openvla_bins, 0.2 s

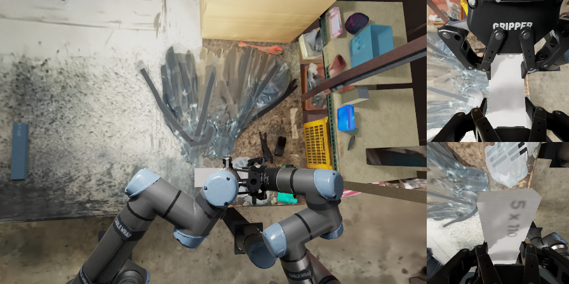R 108 125 792, -62 6 78, 1 100 -7, 59. L 57 124 785, 13 6 99, 1 100 -7, 73. Camera 1197, 15 -7 -99

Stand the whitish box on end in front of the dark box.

128 129 128 128 128 128 53 126 128 120 128 128 128 255
